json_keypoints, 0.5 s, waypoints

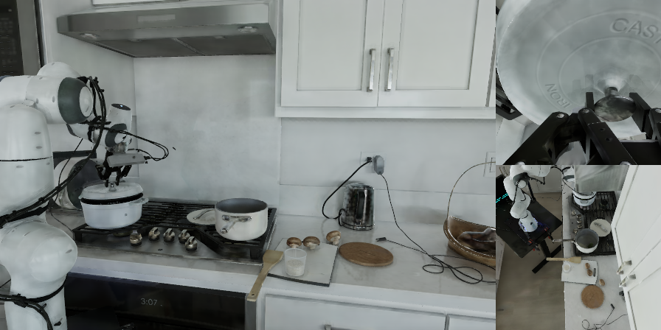R 275 575 205, -7 40 -91, -98 -18 0, 38. Camera 37 -803 498, 55 82 -16, 83 -55 1
{"arm": {"points": [282.8, 527.3, 314.6, 303.1, 580.3, 204.9, 246.0, 570.1, 204.7]}}

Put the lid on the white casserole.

{"arm": {"points": [283.8, 528.4, 313.2, 284.7, 577.7, 203.3, 265.0, 574.1, 203.4]}}
